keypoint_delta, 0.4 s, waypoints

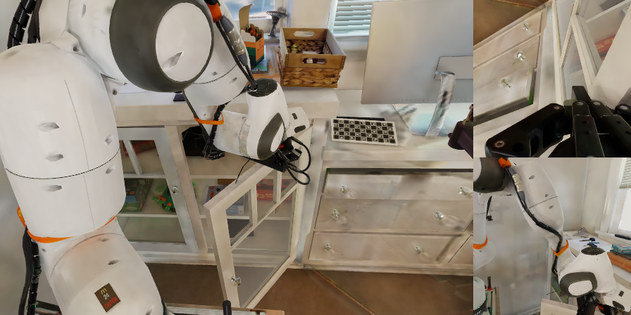R 114 599 683, 22 92 31, -81 0 58, 0. Camera 853, -4 64 76, 100 7 0

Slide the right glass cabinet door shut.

R411523569504477551500477544
